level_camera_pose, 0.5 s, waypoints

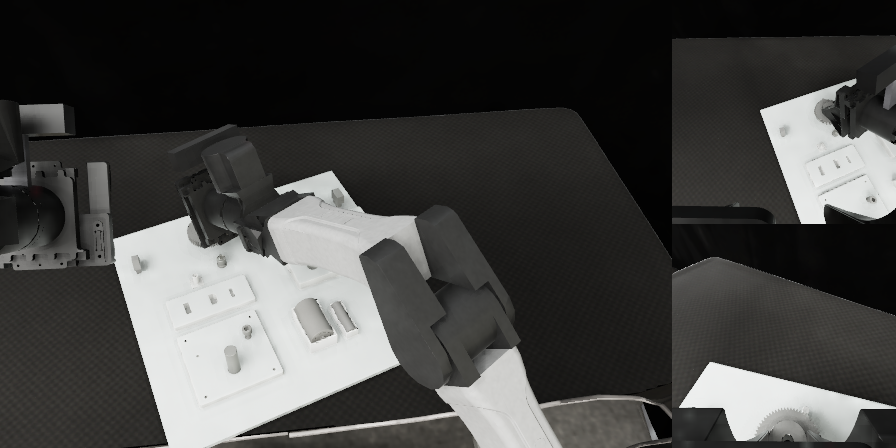R -190 653 632, -58 46 67, 76 2 65, 30. L -283 497 438, -5 68 74, 100 0 6, 74. Camera 711, 0 72 70, 100 0 0
R452663408442546567576502565030 L429624359495568574600500506074

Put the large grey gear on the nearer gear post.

R452667408442547566576502565018
